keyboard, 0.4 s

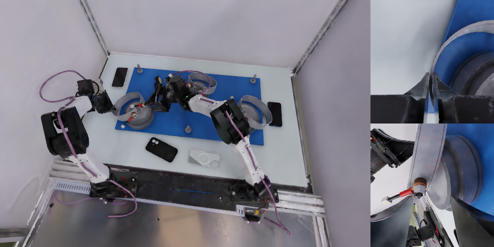R -178 835 544, -88 42 21, 44 90 5, 57. L -382 881 558, 14 81 57, 93 -30 20, 5. Camera 937, -1 88 47, 100 1 0

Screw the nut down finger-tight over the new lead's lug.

R> a3 r4 s1 i24 q11 l6 L> x5
